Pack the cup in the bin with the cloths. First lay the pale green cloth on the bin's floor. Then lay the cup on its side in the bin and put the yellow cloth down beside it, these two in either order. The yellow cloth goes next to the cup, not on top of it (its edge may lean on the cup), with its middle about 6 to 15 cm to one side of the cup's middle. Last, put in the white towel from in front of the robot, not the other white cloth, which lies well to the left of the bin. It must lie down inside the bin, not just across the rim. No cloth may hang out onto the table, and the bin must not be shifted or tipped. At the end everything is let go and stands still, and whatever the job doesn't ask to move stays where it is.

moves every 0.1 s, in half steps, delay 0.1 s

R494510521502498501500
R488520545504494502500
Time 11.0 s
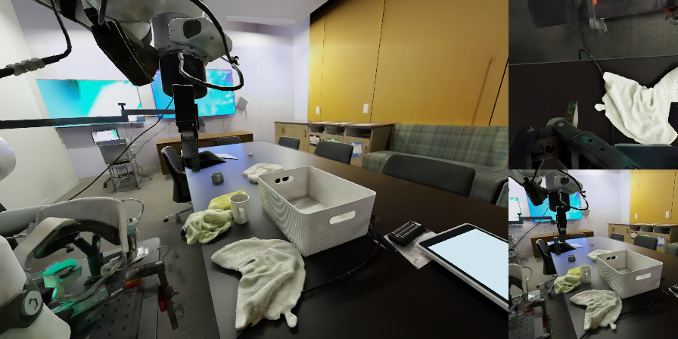C517 R472522331502597477472523593089e366437290

R481530571504492500500
R479538588506492501500
R477542594506492501500
R485532569504496502500
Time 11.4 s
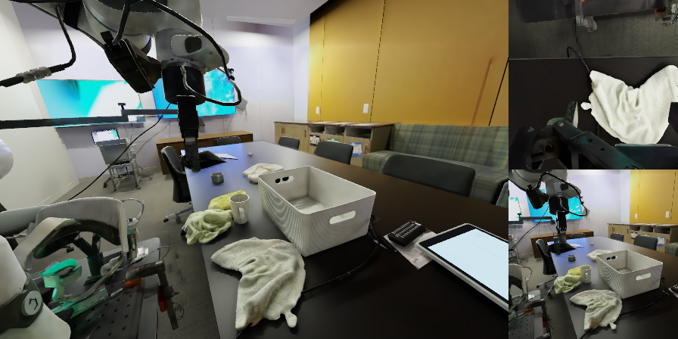C517 R469526340503598479467521592089e368436290

R486532567505496503500
R487532574505496503500
R482536587508494502500
R487528570506496501500
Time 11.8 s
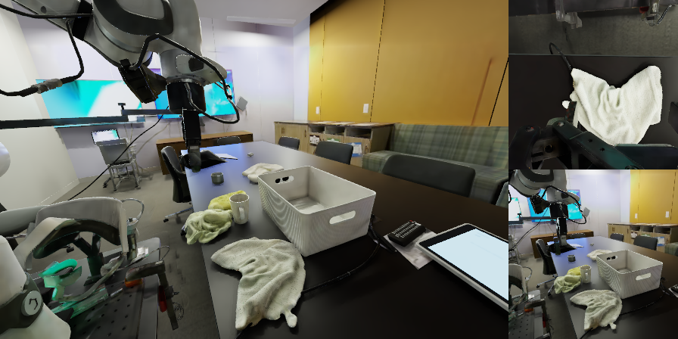C517 R466530349503598481463518591089e371435291

R485530573505496503500
R485530578505494503500
R482534592505494503500
R487524574505496503500
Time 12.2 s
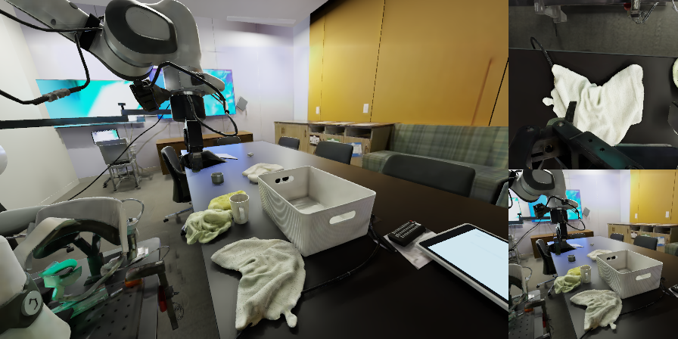C517 R463535359503599484459516590089e375433293

R487526579505496503500
R487528583507496504500
R483532595507494504500
R486526576505496503500
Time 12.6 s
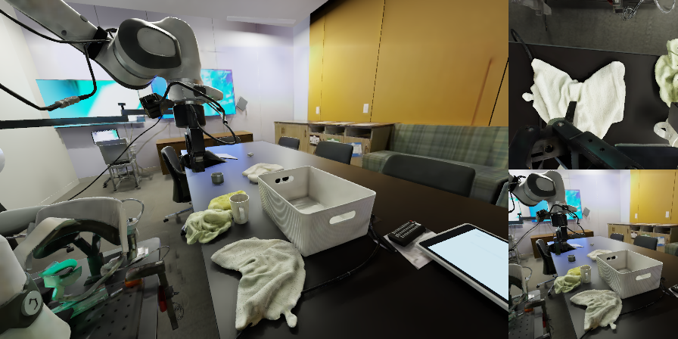C517 R460539369504599487456514589089e380432297

R486530580504496505500
R486532585507494504500
R483538595507494504500
R486530576506496505500
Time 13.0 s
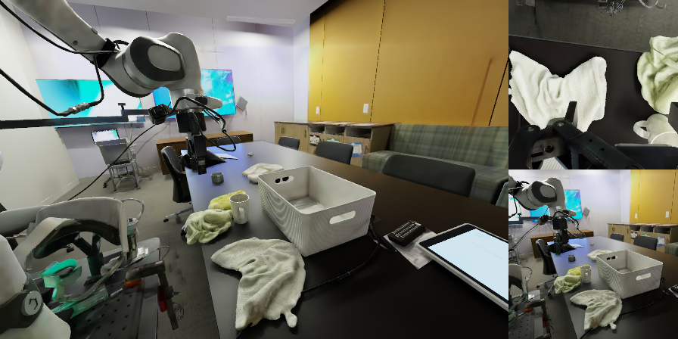C517 R458543377504599488453512587089e385431300

R484536575506496505500
R487542579506494505500
R482550587507494504500
R487540570505496503500
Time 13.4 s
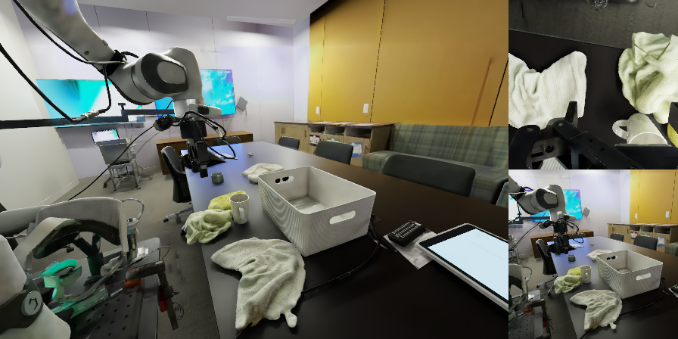C517 R455549388503600492448508585089e392431305

R488548568505494503500
R492554568504492502500
R491564574505492503500
R494550560504494502500
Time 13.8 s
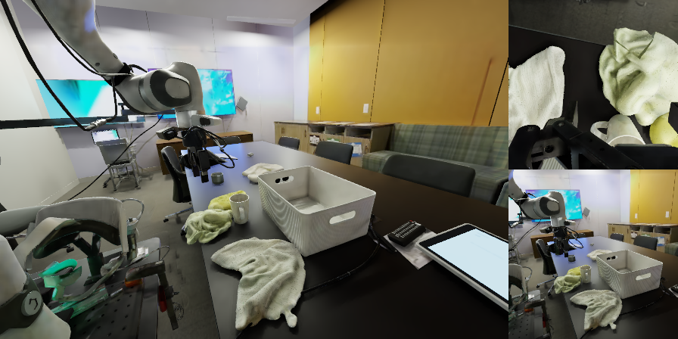C517 R452557397502600495445505583089e399431311

R496556556504494502500
R499556551504494502500
R498556548504494500500
R495554545504494500500
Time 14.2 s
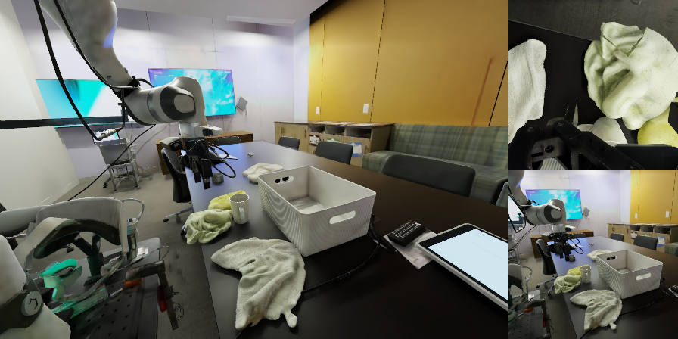C517 R451565403501600497442503581089e407433317

R496546538
R499538533502496501500
R501530530
R502524526503498499500
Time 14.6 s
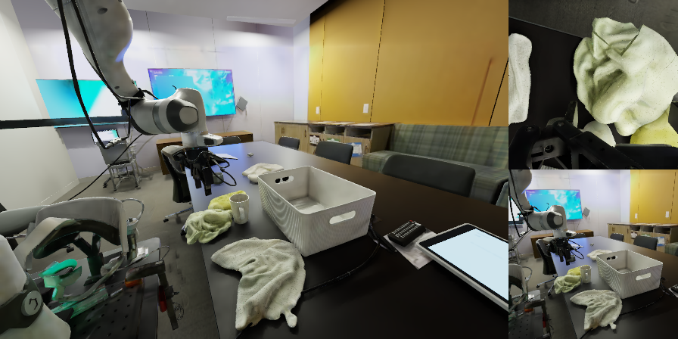C517 R450572407501600498439502580089e412435321

R503520524
R502520521
R503520520503498499500
R503520520
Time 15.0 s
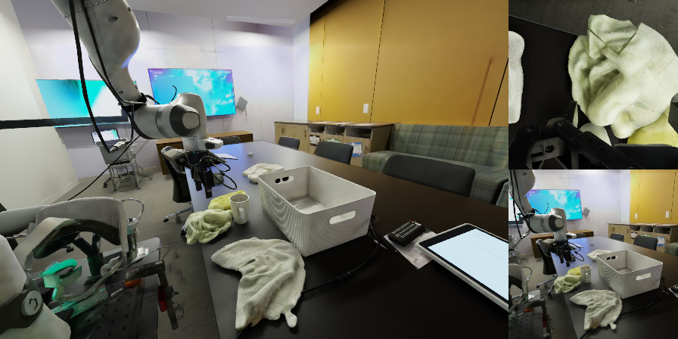C517 R450575408500600499439501579089e415436323

R505514516
R506508514
R507504513
R508502511
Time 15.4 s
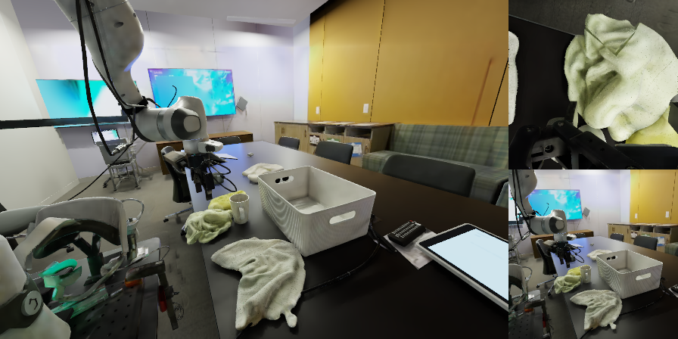C517 R449577409500600500438500578089e417437324

R508502511
R506502510
R504502506
R503502504
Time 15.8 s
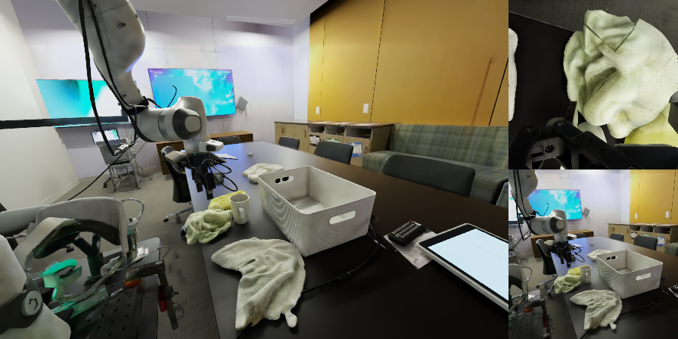C517 R450577410501600500438500578089e417437324

hold
hold
hold
hold
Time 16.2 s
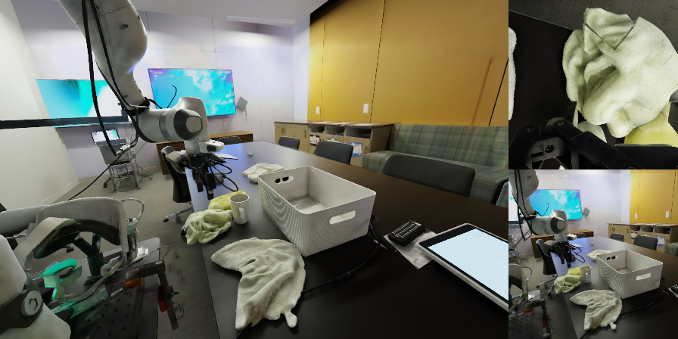C517 R450577411501600500438500579089e418438325

R499524502
R497548505
R494576508
R493596510
R492602512
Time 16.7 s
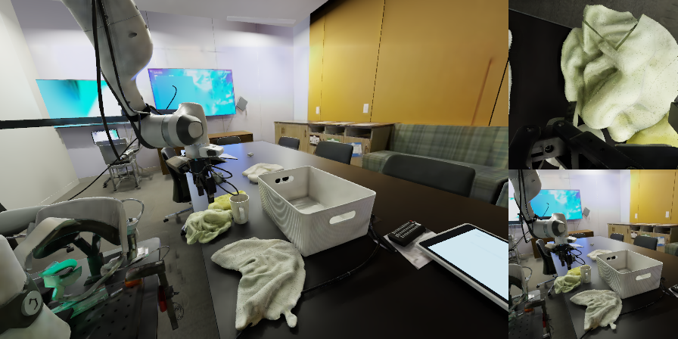C517 R450583411502600500438501578089e421440328

R494602515
R496592516
R498578517
R498562517
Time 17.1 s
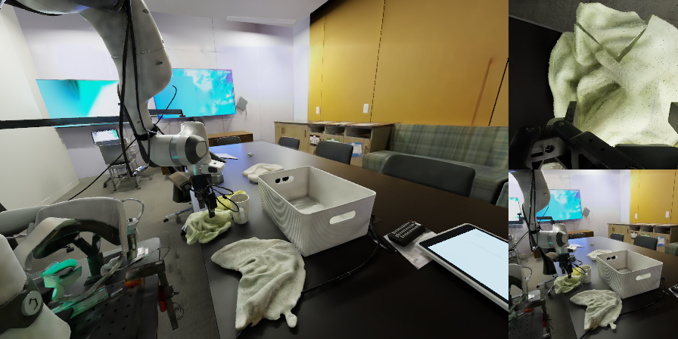C517 R449598412501600500438501578089e429447336

R501546516
R502534514
R502528510
R503522508
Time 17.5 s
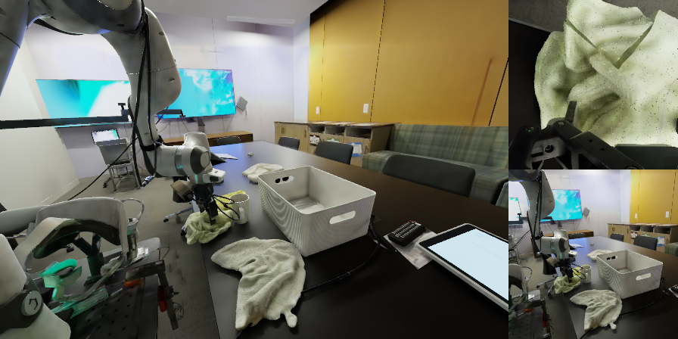C517 R448606413501600500438501578089e432452341

R501520507
R501518507
R501518507
R501518507
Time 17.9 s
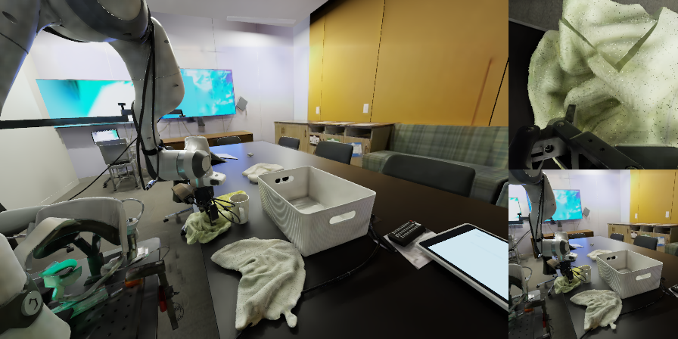C517 R448609414501600500438501578089e433454343

R501512507
R502506505
R502502505
R502498505
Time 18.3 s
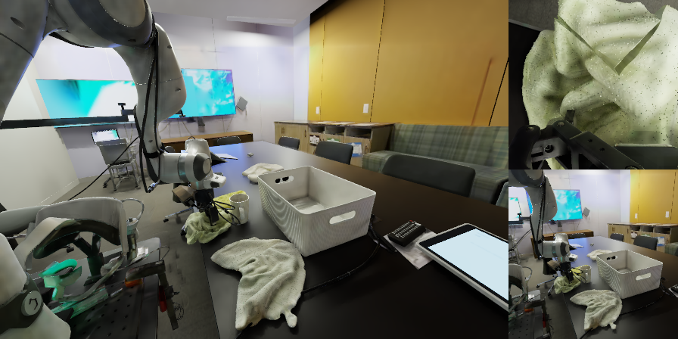C517 R448611414501600500438501578089e434456345

R503498504
R501498503
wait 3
R500498500500500500460
R500498500500500500460
R500498500500500500460
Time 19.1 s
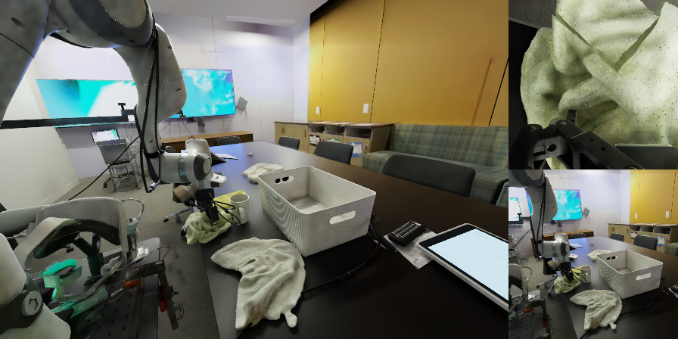C517 R448611414501600500438500579082e434456345

R500498500500500500460
R500498500500500500460
R500498500500500500460
R499500497500500500460
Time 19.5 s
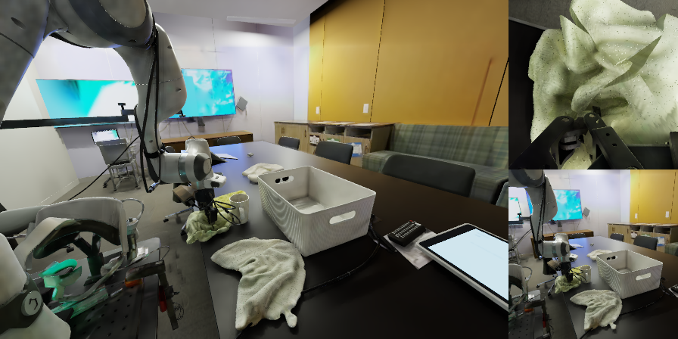C517 R449611415501600500438500579048e434456345

R499500497500500500460
R499500497500500500460
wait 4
R499474497500502500490
R499448497
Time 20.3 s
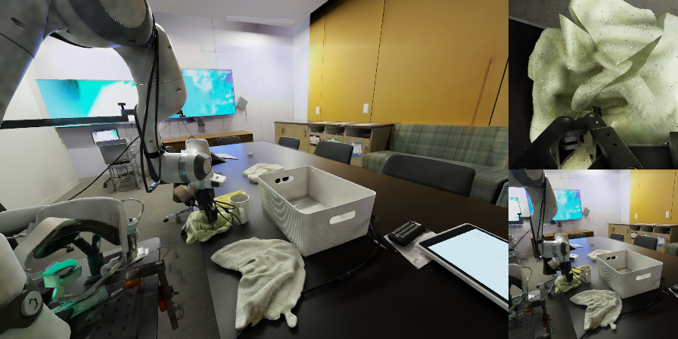C517 R449611415501600501438500579048e433455344

R499404497499506502490
R499366493499510502490
R505338487497510501490
R508324480496508500490
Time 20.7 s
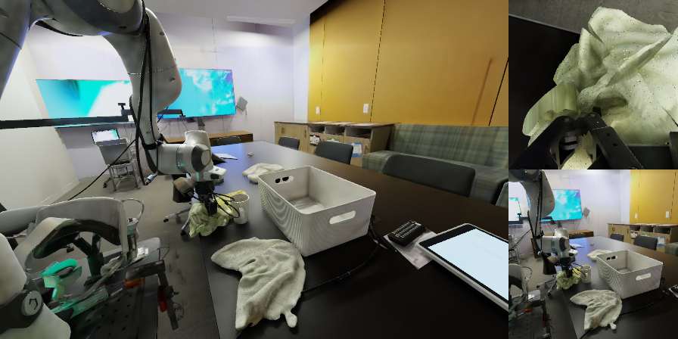C517 R449604417501600502441499581048e432452341

R513324475495506502490
R514330473495506502490
R520336474496506503490
R525340477496506503490
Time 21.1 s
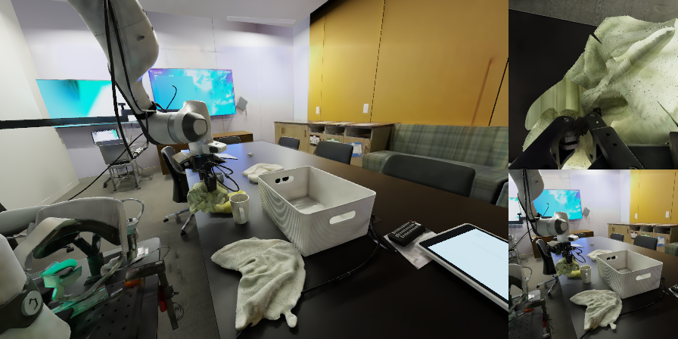C517 R453577417502600502447500585048e421440328

R531344484498504504490
R534344491497504505490
R528368494497502505490
R521388495499502506490
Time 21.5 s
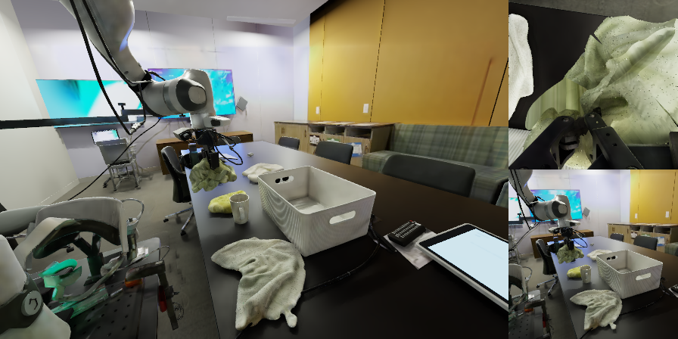C517 R459555416504600501451501587048e411435320

R506430496498500508490
R497462496498496508490
R491482495498496508490
R490490497498494508490
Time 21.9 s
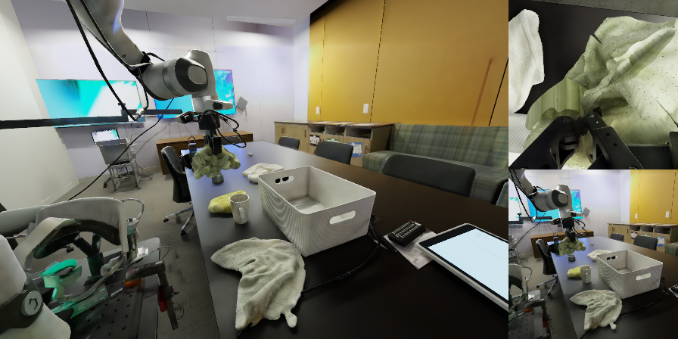C517 R462544416504600501453501588047e408433317

R490492497498496508490
R490492497498496508490
R491490500499496506490
R495492502500496504490
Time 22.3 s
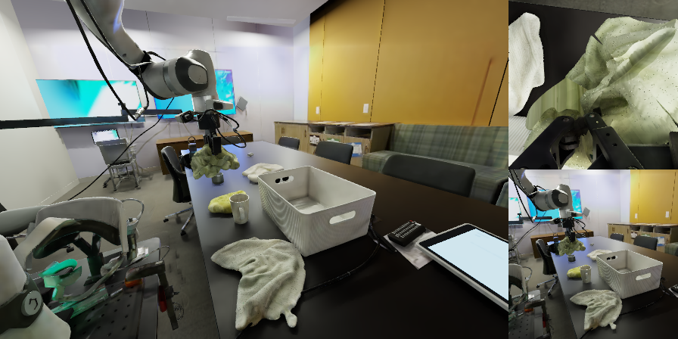C517 R462544415502600500452501588047e408433317

R496494503
hold
hold
hold
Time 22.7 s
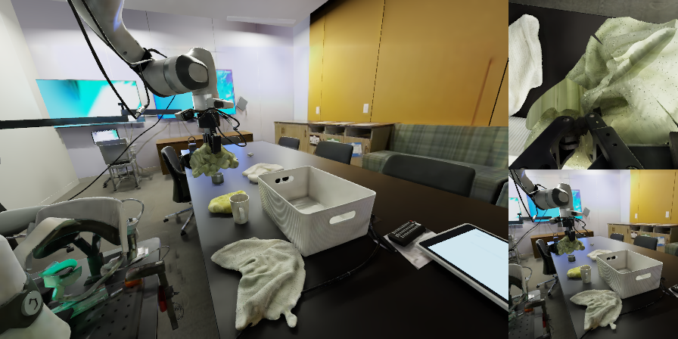C517 R461543415501600500451500587047e408433317

hold
R525496495500502500490
R549492492499504497490
R576488487497504496490
R594486488498504495490
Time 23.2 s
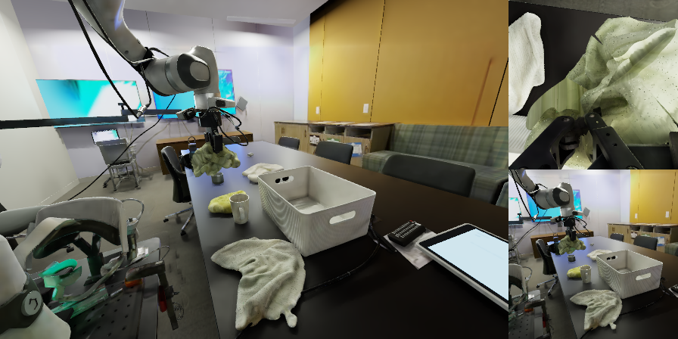C517 R464542415501600500452500588047e409433317

R605490489496504494490
R582498493496502495490
R581500495496502495490
R587500497494502495490
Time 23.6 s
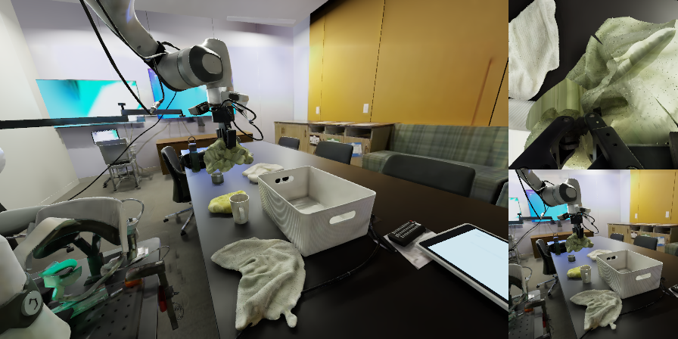C517 R476539412503600500454501589047e412434317

R598496494495502493490
R581498496494502495490
R585500496494502495490
R589502496495502493490
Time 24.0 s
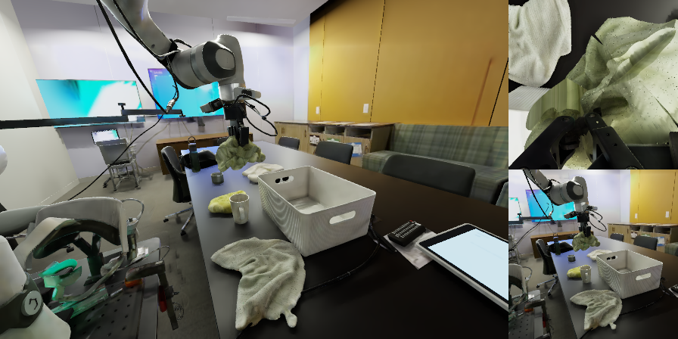C517 R487537410504600499456503590047e417435318

R601502496495502493490
R583504496496502495490
R587506497496502495490
R593508498495502493490
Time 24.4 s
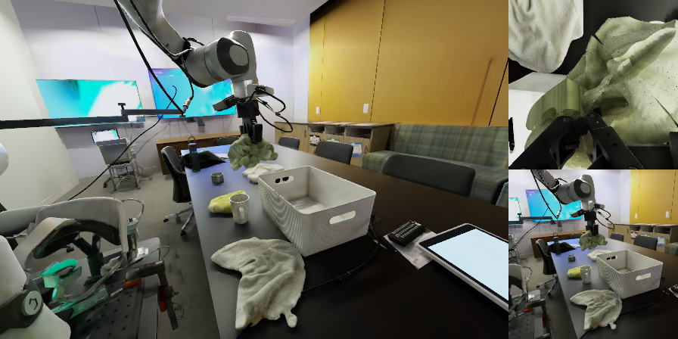C517 R499536409506600498458504591047e422437320

R603508497493502492490
R584510498495502493490
R588512500494502495490
R593512498495502493490
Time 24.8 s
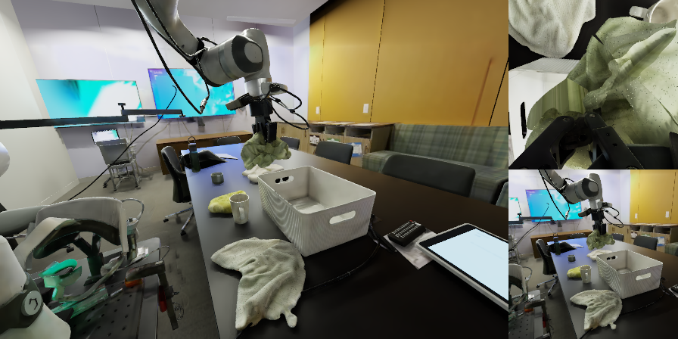C517 R510535407508600497460506591047e428440322

R605512498493502492490
R585514501495502493490
R588516500494502495490
R592518500495502493490
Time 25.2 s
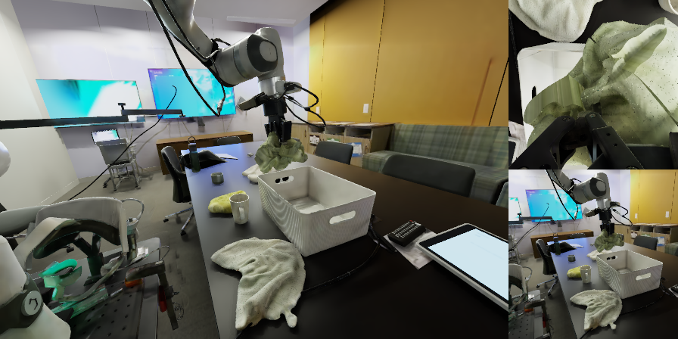C517 R522535405510599496462508592047e434444324

R604518499493502492490
R587518502495502493490
R589526503495502493490
R592532505493502492490
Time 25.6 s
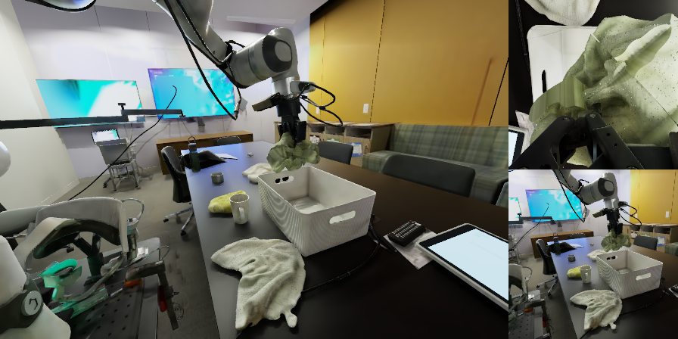C517 R533536404512599495464509593047e440449326

R602536503493502492490
R583532504492500494490
R580546505493500492490
R578560506493500492490
